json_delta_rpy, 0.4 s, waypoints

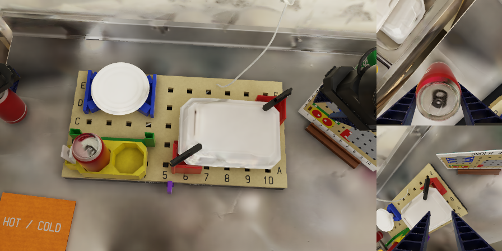R 425 -254 241, 33 11 -94, -59 -76 -29, 39. L 467 437 87, 17 18 -97, 69 -73 -1, 65. Camera 149 13 857, 34 -2 -94, 5 -100 3

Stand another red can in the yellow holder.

{"right": {"position": {"x": 0.0, "y": 0.2, "z": 0.1}, "grip": 0.39}, "left": {"position": {"x": -9.3, "y": -30.3, "z": 77.6}, "rotation": {"roll": 0.1, "pitch": -0.8, "yaw": 1.1}, "grip": 0.23}}
